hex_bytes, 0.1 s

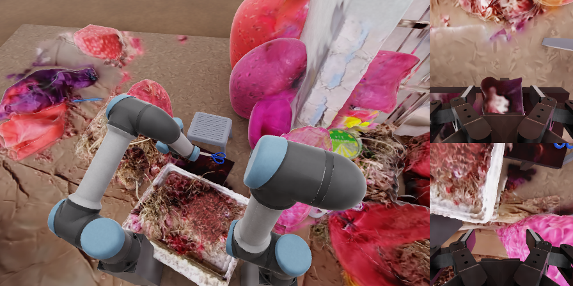R 241 1035 515, -2 100 1, 26 -1 97, 70. L -178 1305 824, 0 100 0, 44 0 90, 76. Camera 1630, 2 82 57, 100 -3 0

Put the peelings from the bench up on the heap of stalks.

8008008008008008002BF81A8018128067FA7FC19E
